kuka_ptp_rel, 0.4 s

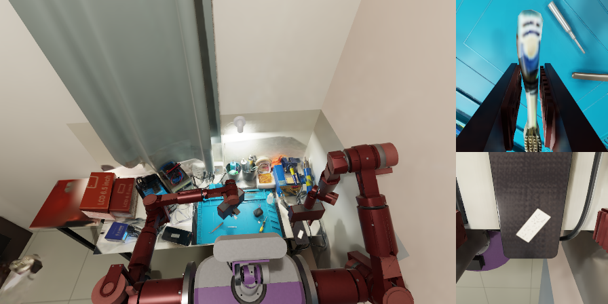R joints 38 96 75 113 35 26 -41, 341 -345 67, -10 0 -100, 5 -100 0, 88. L joints 12 90 -3 -87 -78 92 52, 423 26 72, -1 0 -100, -68 74 0, 12. Camera -100 40 1159, 68 -1 -74, -5 -100 -3

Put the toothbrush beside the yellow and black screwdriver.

R: GRIP(85.9)
L: PTP_REL {A1 -1.34, A2 8.57, A3 2.58, A4 2.82, A5 -1.54, A6 -1.23, A7 20.81}
L: GRIP(0.0)
